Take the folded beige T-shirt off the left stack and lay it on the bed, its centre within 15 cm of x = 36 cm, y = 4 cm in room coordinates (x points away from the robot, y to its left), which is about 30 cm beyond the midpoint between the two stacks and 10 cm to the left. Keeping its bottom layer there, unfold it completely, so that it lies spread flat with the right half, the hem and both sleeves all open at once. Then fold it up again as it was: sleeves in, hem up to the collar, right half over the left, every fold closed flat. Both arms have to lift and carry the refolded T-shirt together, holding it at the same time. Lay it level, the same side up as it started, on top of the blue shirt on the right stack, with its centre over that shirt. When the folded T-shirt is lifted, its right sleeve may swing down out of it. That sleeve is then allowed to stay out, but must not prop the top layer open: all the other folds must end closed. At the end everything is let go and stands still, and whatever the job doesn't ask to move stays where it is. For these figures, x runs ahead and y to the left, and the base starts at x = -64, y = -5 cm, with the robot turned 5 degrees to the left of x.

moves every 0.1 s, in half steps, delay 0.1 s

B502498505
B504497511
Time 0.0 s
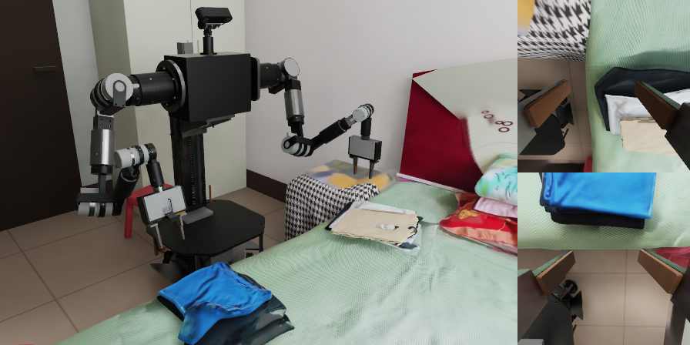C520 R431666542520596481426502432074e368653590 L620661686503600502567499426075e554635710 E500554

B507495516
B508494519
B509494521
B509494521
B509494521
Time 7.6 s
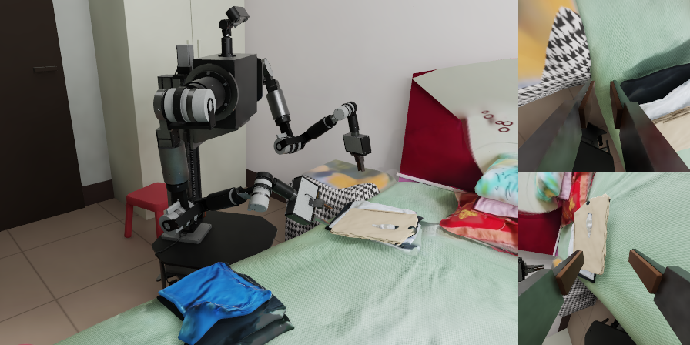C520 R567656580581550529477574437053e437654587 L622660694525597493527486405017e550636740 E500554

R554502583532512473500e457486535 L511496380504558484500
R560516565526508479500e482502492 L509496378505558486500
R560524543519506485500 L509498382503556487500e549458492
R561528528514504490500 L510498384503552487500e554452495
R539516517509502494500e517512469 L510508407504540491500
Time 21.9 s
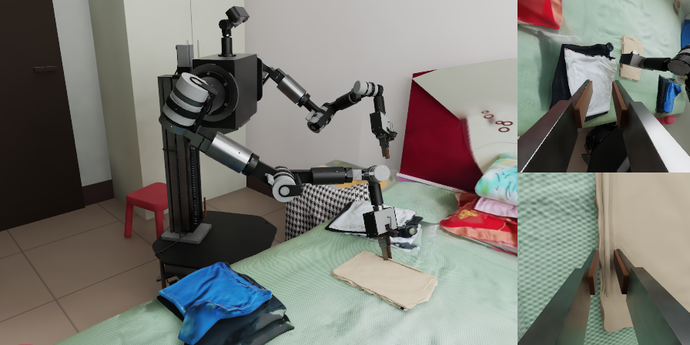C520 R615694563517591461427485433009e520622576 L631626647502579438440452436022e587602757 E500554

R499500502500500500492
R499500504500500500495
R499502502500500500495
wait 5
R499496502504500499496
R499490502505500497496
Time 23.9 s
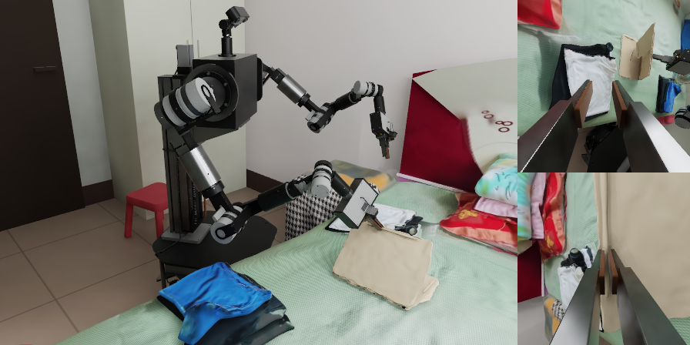C520 R598654550575564516451570448004e476652561 L631626647502579438440452436022e587602757 E500554

R416456436545494456496
R415468433544494454496
R419484440541496459496
R426494444538496464497
R454496466525496475497
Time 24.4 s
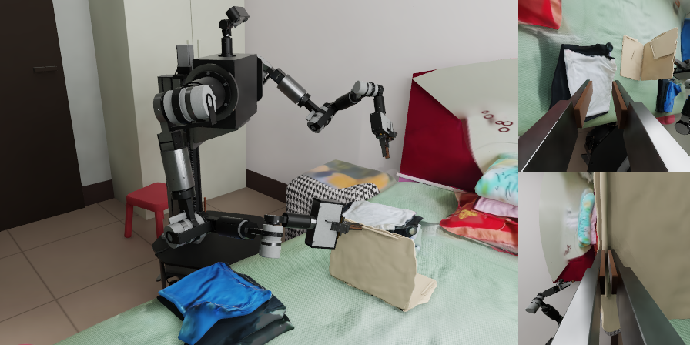C520 R576646530592517536489598482004e450657559 L631626647502579438440452436022e587602757 E500554

R478500487513498486497
R492496502505496495538
R500494508499498502538
R502496510482500519518
R502502510468500535500
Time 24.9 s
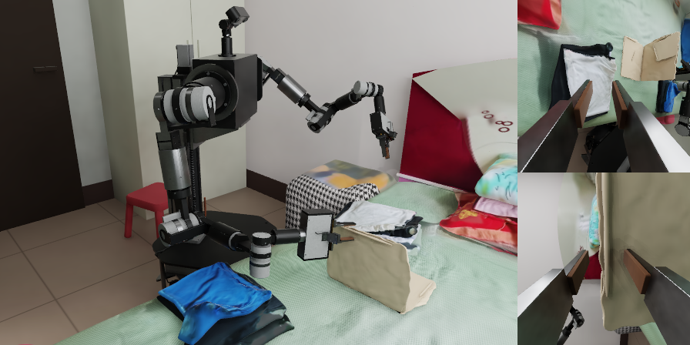C520 R573647527592520535486597480040e448657556 L631626647502579438440452436022e587602757 E500554

R502504510459500543500
R502506510456500546500
R496506499462500538500
R487508491469500533500
R467514477479498522500
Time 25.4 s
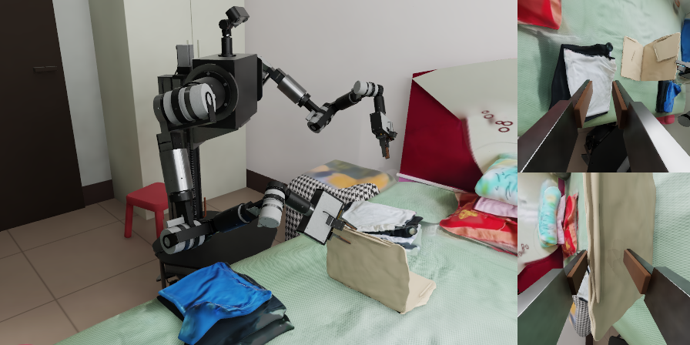C520 R571651525574565516449570450040e450655540 L631626647502579438440452436022e587602757 E500554

R453518462488498511500
R446532456494498508500
R446538456495498505500
R448550457497498505500
R450558457500496506500
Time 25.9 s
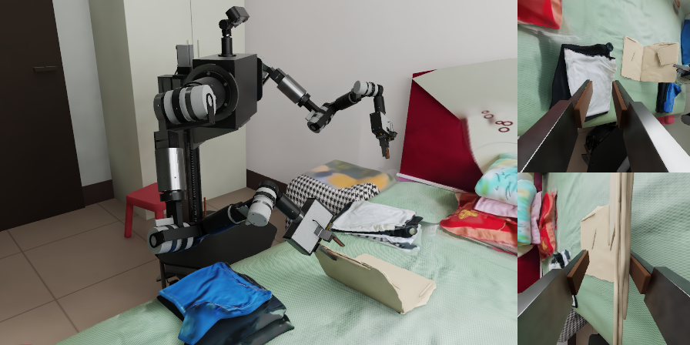C520 R557660511570571510445562444040e442652531 L631626647502579438440452436022e587602757 E500554

R454564456500494510500
R461568452501494512500
R469550442496486524500
R475530432490478535500
R511500446481458530500
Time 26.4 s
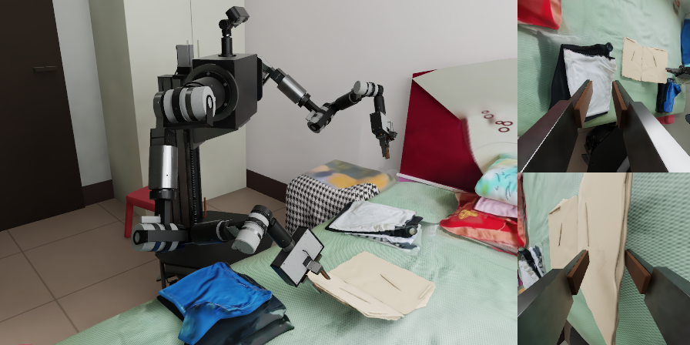C520 R546676493552584513439547436040e441647519 L631626647502579438440452436022e587602757 E500554

R543482466475440523500
R555474472474434521500
R558470475474430519500
R562476474474430519476
R559486473474430519476
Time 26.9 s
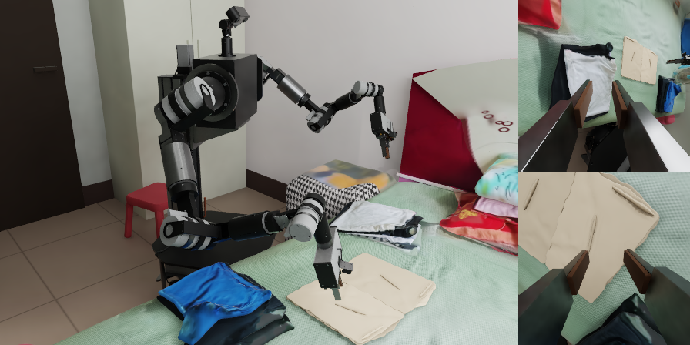C520 R559671484523596513488517402025e468632500 L631626647502579438440452436022e587602757 E500554

R563512472474430519492
R567538471472430521500
R567546471474430521500
R567548471476432518500
R545532482483456513500
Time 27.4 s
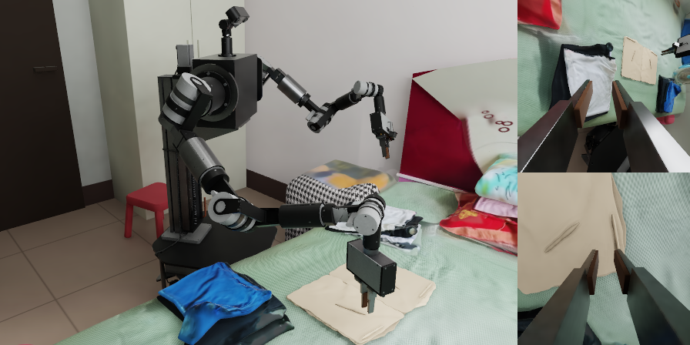C520 R577681474501600494553495415018e493619499 L631626647502579438440452436022e587602757 E500554

R523516494492476508500
R510508498497488505500
Re506502509
Re501504506
R497502505
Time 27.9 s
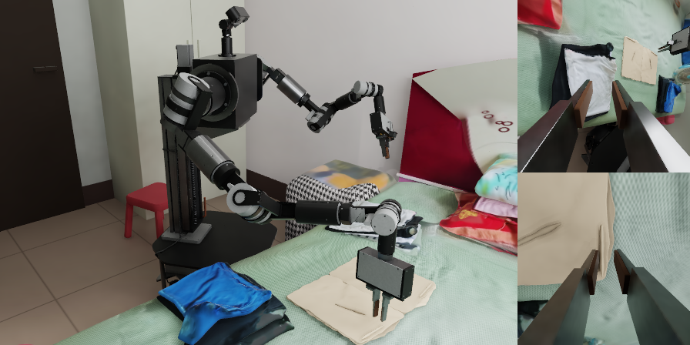C520 R581683473498600490562493422018e501616502 L631626647502579438440452436022e587602757 E500554

R497502503
hold
hold
hold
R491508496500502502500
R484518492501504504500
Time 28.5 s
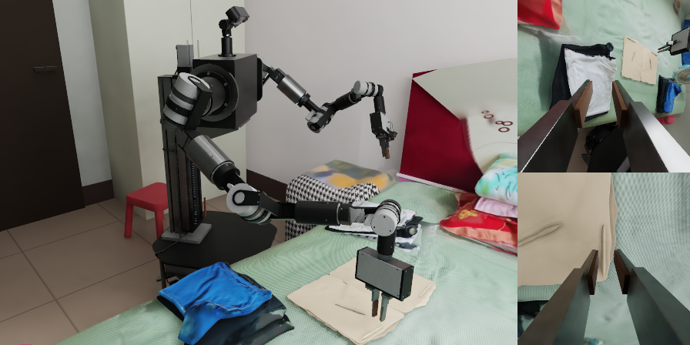C520 R580683473498600491561494421018e501616502 L631626647502579438440452436022e587602757 E500554

R479534489501504504500
R478544487501504504500
R485538491
R495530497
R498518500
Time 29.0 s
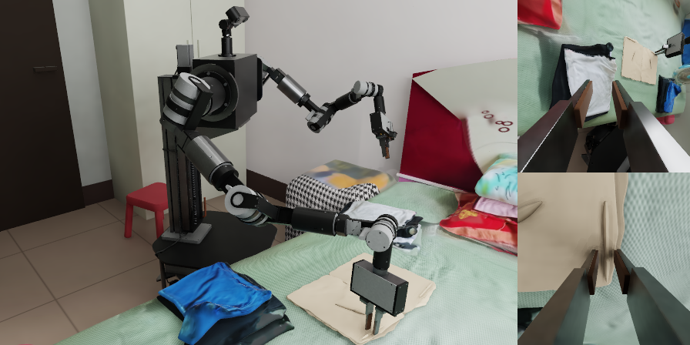C520 R576693470495600491559496420018e500618503 L631626647502579438440452436022e587602757 E500554

R498508500
R500504500
Re500506510
R500500500500500500482e500508508
R499502502500500500482
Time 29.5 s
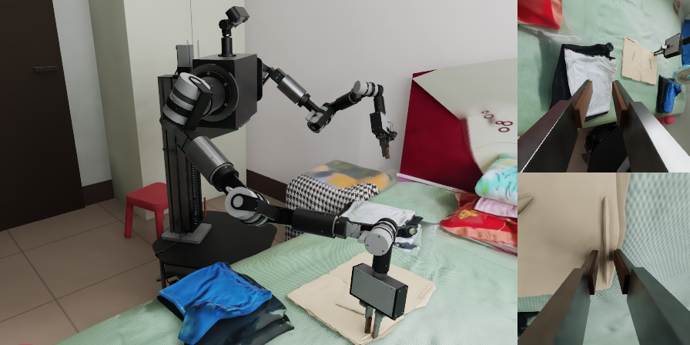C520 R576694470495599491559496420007e500618504 L631626647502579438440452436022e587602757 E500554

R499502502500500500494
R500500500500500500495
hold
hold
hold
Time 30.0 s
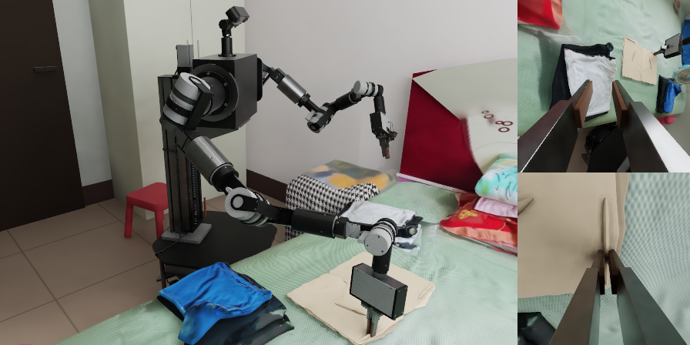C520 R576694470495599491559496420004e500619504 L631626647502579438440452436022e587602757 E500554

hold
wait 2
R500496500498500499497
R500490502
R500476502492500494497
R502464501487498489497
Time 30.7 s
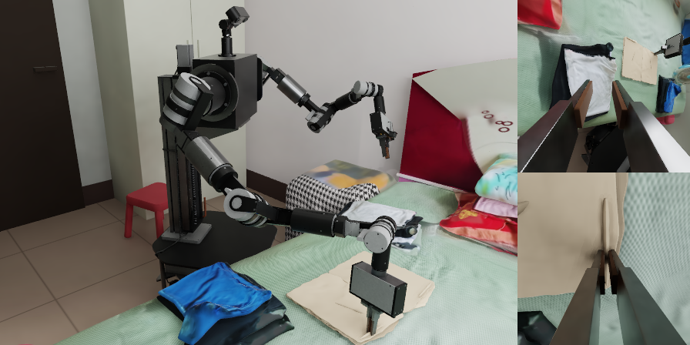C520 R576691471498599488559492420004e497620503 L631626647502579438440452436022e587602757 E500554

R501454504484498485497
R501442506482498484497
R499428513476496479497
R499414519471494474497
R489404530468494471497
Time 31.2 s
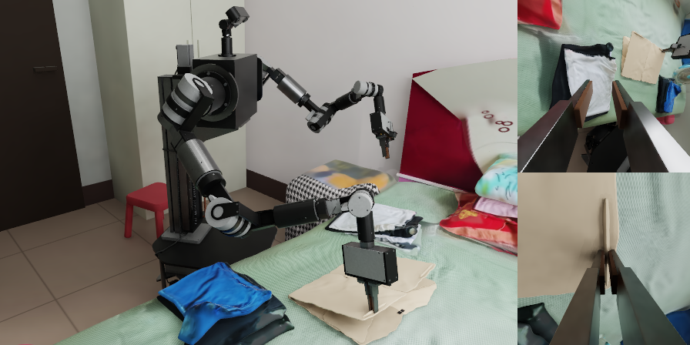C520 R577672474517593468558464427004e483627500 L631626647502579438440452436022e587602757 E500554

R483396537465494468497
R470400547463494466497e438526499
R460406555463496466497e441526502
R448418565465496468497
R441426568465496468497
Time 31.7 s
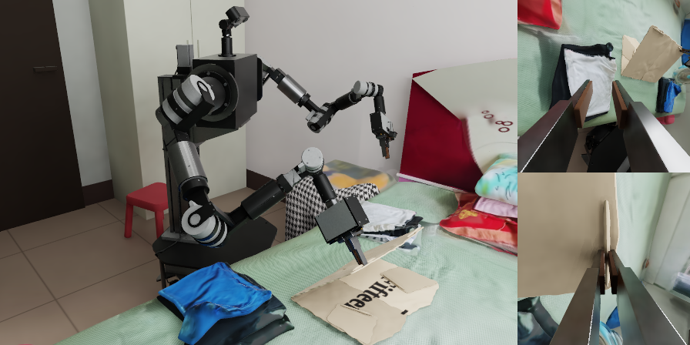C520 R568645488545566440542425449004e464636507 L631626647502579438440452436022e587602757 E500554

R436436574463496468497
R433444579465496468497
R432460583463500466496
R422504542484506485496e326536834
R425500556484498487496e341460696
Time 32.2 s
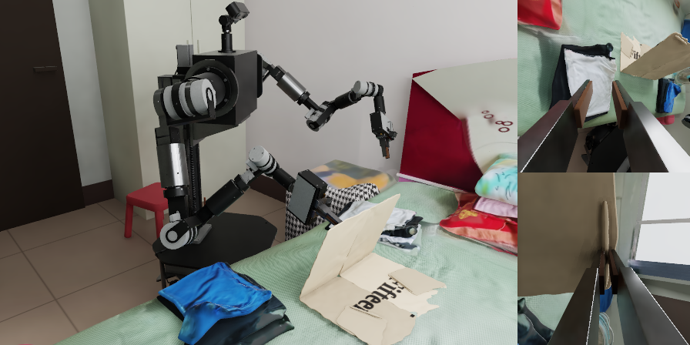C520 R553630506562529427518404478005e435649544 L631625647502579438440452436022e586600757 E500554

R416488577473500474496 L500506500
R419490588466498473496 L500512500
R427504578471498474496e393462527 L500518500
R438510571474496478496e425470490 L500516500
R461506549482496486496 L500510500
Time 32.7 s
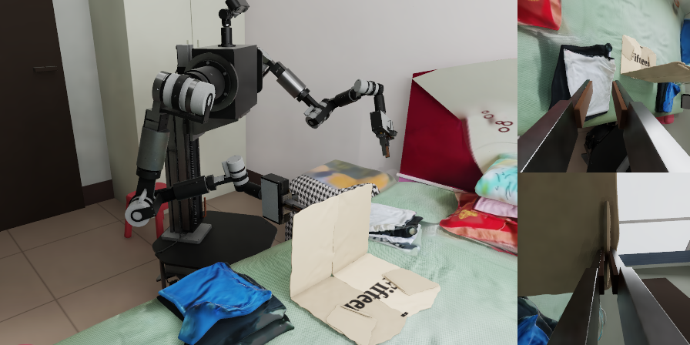C520 R532628526565490425491401506005e403641569 L631625647502579438440452436022e585597757 E500554

R482506525490498492495 L500506500
R490502511495500497540
R498500507500500500540
R493510531507508504528
R486520557513516511508
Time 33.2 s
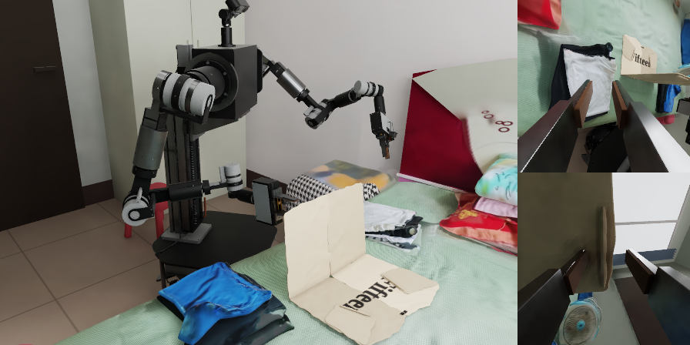C520 R529630533563487423490401509050e400638574 L631626647502579438440452436022e585598757 E500554

R482528577520520514500
R483532587522524515500
R485532595525526516500
R486532599526526514500
R482526599528524514500e554480581
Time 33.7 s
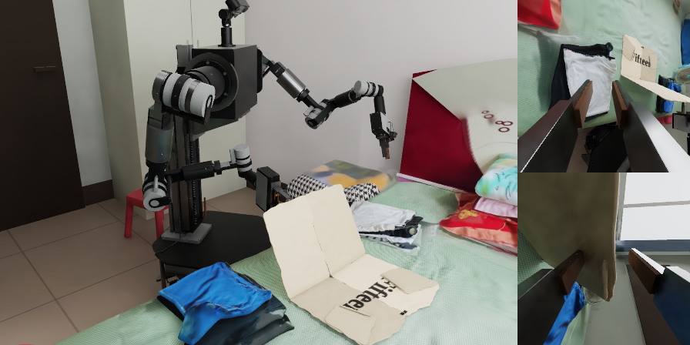C520 R523639556543513411505401488051e409633604 L631626647502579438440452436022e585598757 E500554

R478520600530522513500e554486559
R493494580534516512465
R504472557538512511464
R539488490540520502487e616528493
R582506432539526492500e664550456
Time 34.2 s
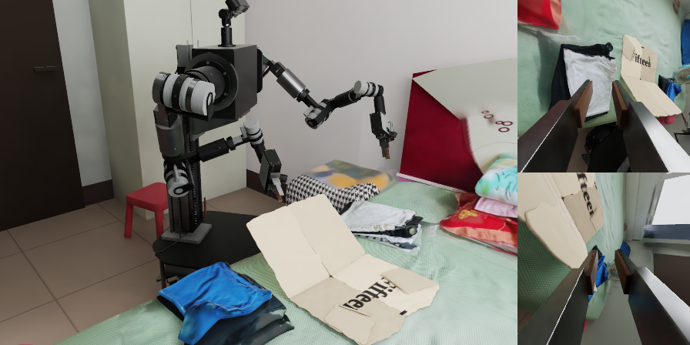C520 R523640571523548415510412453019e430629618 L631626647502579438440452436022e585598757 E500554

R598508407536530489500
R598514399536532489500
R594518400536532489500e669508426
R594518400536530489500e663502401
R576532402529524491500
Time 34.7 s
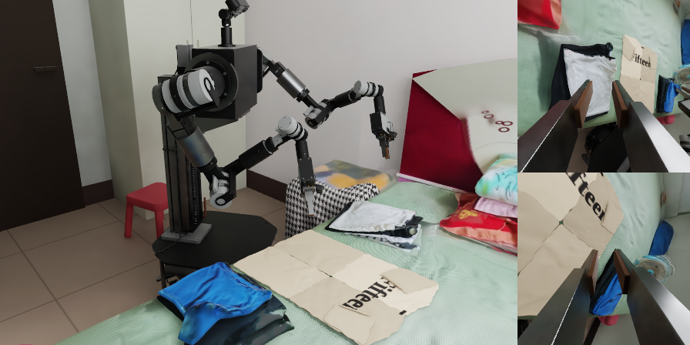C520 R549646545506575434484436425018e471635603 L631626647502579438440452436022e585598758 E500554

R554550412521520493500
R544562419519518495500e549510399
R540566420519516495500e540512389
R538562412517516494500
R535566419517518496500
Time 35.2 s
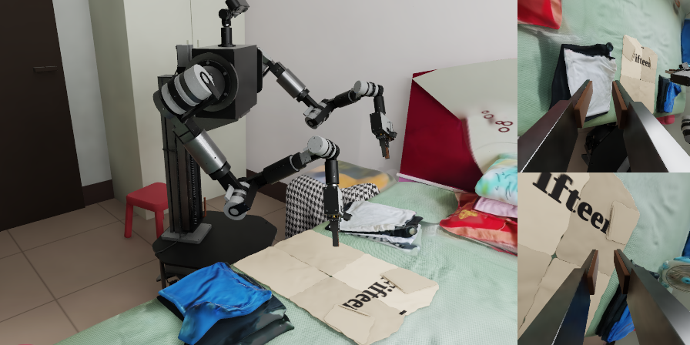C520 R562663522501587450468453418018e490635580 L631626647502579438440452436022e585598758 E500554

R538566420518516498500
R538564420519516495500e537486418
R536564423519516495500e535482417
R536564421517516496500
R526542446512512497500
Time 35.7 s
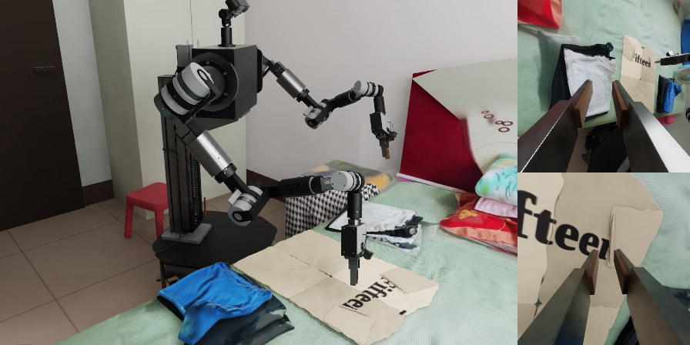C520 R573682501499594467453470417017e499632563 L631626647502579438440452436022e585598758 E500554

R511520470506506499500
R505508486
hold
hold
hold
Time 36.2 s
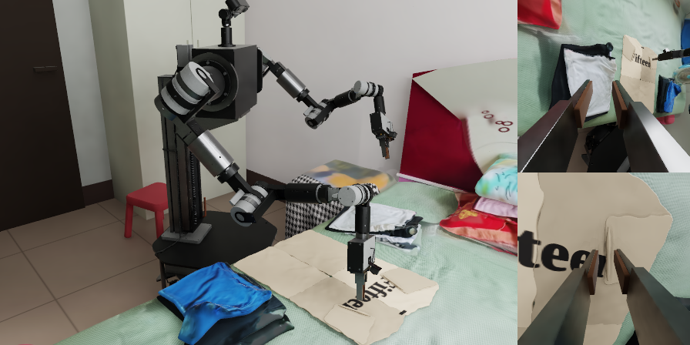C520 R575685497498595469451472417017e502630557 L631626647502579438440452436022e585598758 E500554

R499508496
R498518490500502500500
R494532485502504500500
R494542483
R495532487
R496520493
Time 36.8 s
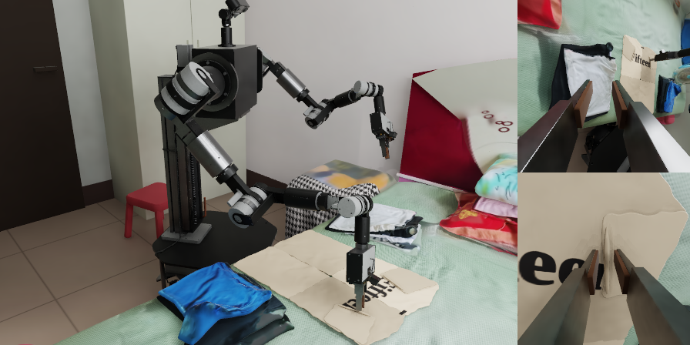C520 R574693494498595470450473418017e501630555 L631626647502579438440452436022e585598758 E500554

R499510496
R500506498
hold
hold
R500500500500502500483
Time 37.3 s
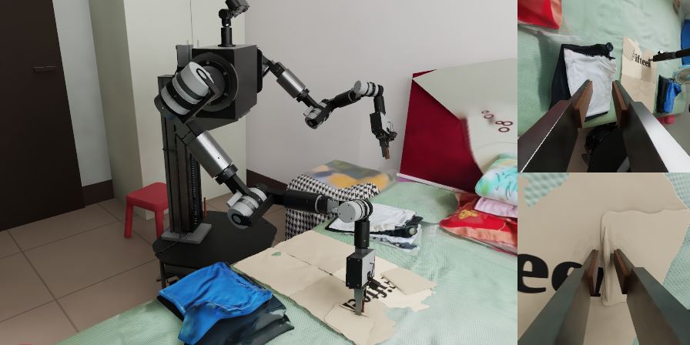C520 R574695493498595470450473418017e501630554 L631626647502579438440452436022e585598758 E500554

R500500500500502500483
R499500502500500500493
R499500502500500500494
R500500500500500500494
hold
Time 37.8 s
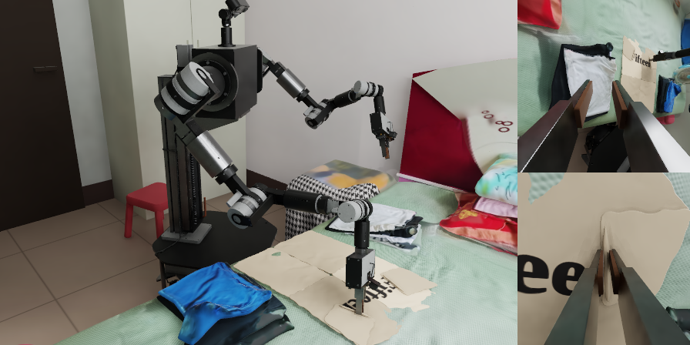C520 R574695493498595470449473418006e500631554 L631626647502579438440452436022e585597757 E500554

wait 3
R499496502503500497495 L502500500500500500494
R499490502507500494495 L502502501502500500494
R498474499518498481495 L508508506508498498500
R498460499527498468495 L515514511513496495500
R490452492533500461495 L516516513515496494500
R485446489538498455495 L517520512515494494500
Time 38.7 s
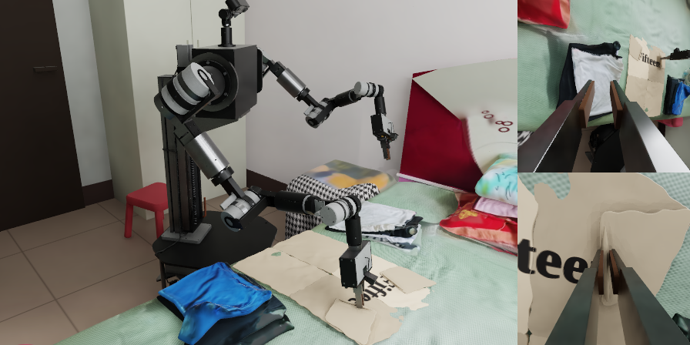C520 R574686494522597491448504415006e495633552 L634630650506584446440460431017e585595756 E500554

R479448483540498455495 L517520512515494494500
R474450478540500455495 L516518515517494494500
R468454473540500455495 L518518514517494494500
R466458469540498455495 L517518512515496494500
R462464464540500455495 L517518512515496494500
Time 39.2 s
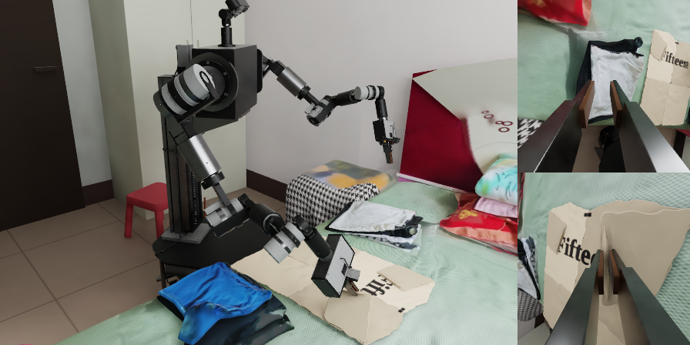C520 R567673488561574528464558426006e487635541 L639635653514591460442475423017e586592752 E500554

R460470463540500455495 L518520514517494494500
R457476461540498455495 L518518514517494494500
R457482459541498457495 L517518512515494494500e492498469
R470488470528500470495 L517518512515494494500e490502468
R483494482513502484495 L515520511517496494500
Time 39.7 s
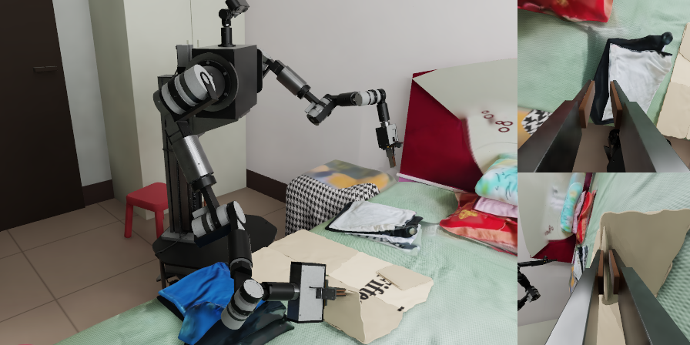C520 R556667479582531548494588453006e480633527 L644641657521595476445491417017e586589746 E500554

R492498494503500497532 L516518513517496494500
R498500499497500505532 L516518515515494494500
R501506504479502522514e501512527 L518518514515494494500
R504512507465502540500 L517518512517494494500e486496460
R503516512458500548500 L517518512517494494500e481498457
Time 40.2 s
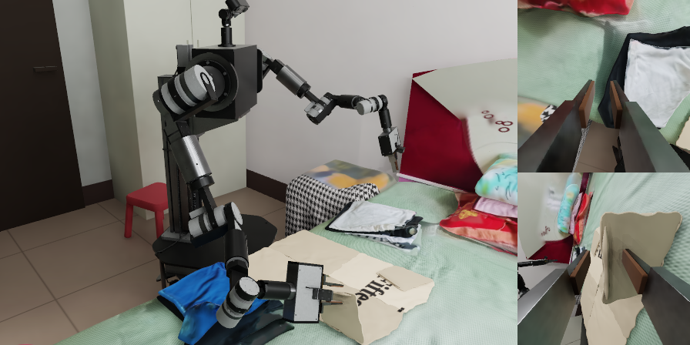C520 R555668479577549542481579442037e479634528 L649647661528596493450509414017e585586739 E500554

R503516512453502551500 L513520511516496496500
R492512500458502546500 L516518513515496494500
R481510488463500540500 L515516511513496495500
R461506469469500533500 L508508506508496498500
R447502453478502526500 L504502501504498499500e489502482
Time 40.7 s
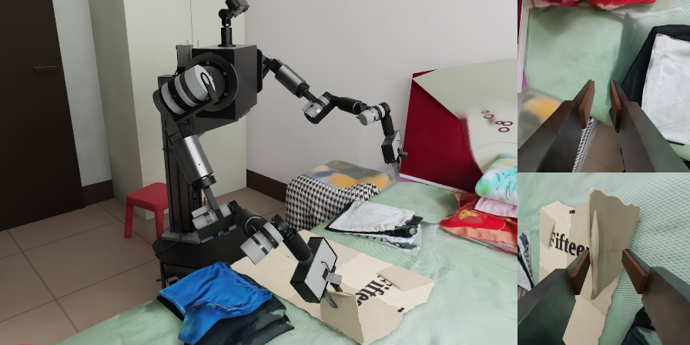C520 R551672476548587515455539419037e479637534 L652651665532595506454521414017e582585730 E500554

R444502448484502518500 Le489508488
R444500448490500509500
R444496450
R445490454500504500500
R460452479499518496485
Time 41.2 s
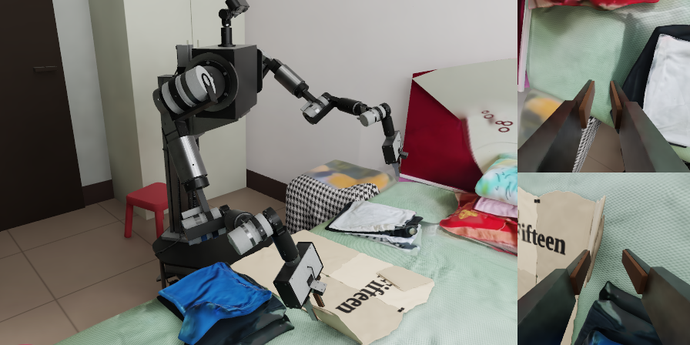C520 R536671463540591507450528418037e473637528 L653652665532594507454522414017e580585729 E500554

R476416502498530492485
R485402514498534490495e506502515
R488394519498536490500e516498513
R493426512498524492500
R498458507499514496500
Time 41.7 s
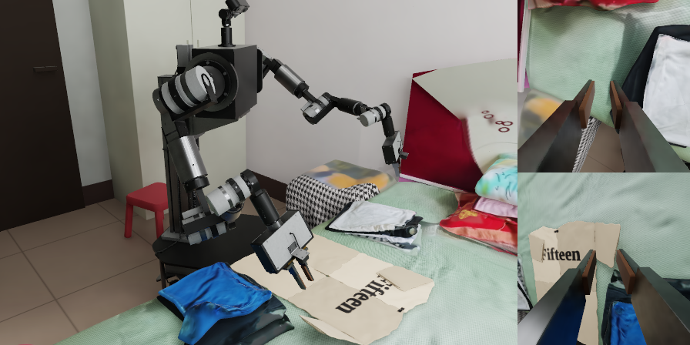C520 R531647465547588493431532435023e474637530 L653652664532594507454522414017e580585728 E500554

R497482505500506498500
R500496500
hold
hold
hold
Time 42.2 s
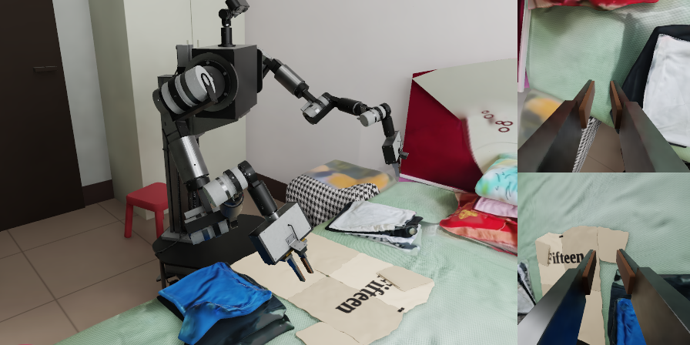C520 R530645466548587492430533437023e475637530 L653652664532594507454522414017e581585728 E500554

R517498508500498500500 B501499494
R531498517500496500500 B501498489
R536500520500496500500 B502497483
R536500520500494500500 B502496481
R537498521 B502495479
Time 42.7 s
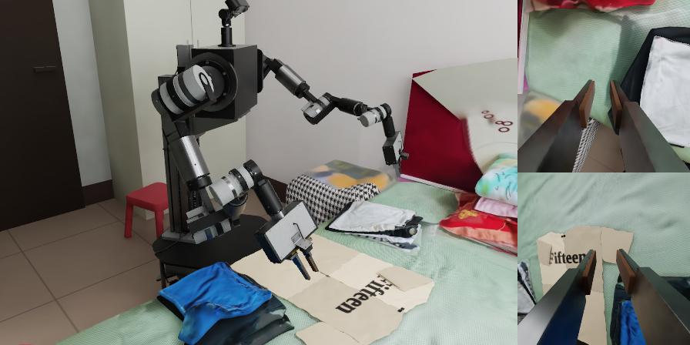C520 R534645468548587492431532436023e476636531 L653652659532594506452522415017e582585725 E500554

R536498519500496500500 B502495478
R535500521500494500500 B502495478
R535500521500494500500 B502495478
R536500521500494500500 B502495478
R536498520 B502495478
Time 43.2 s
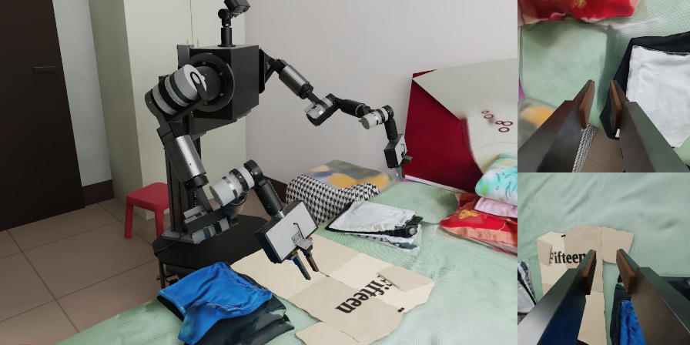C520 R534645468548587492431532435023e474635532 L652652649533594505448522417017e584585718 E500554

R536498520502496499500 B502495478
R536500519502494499500 B502495478
R536500519500494500500 B502495478
R535498521 B502495478
R536498521500496500500 B502496478
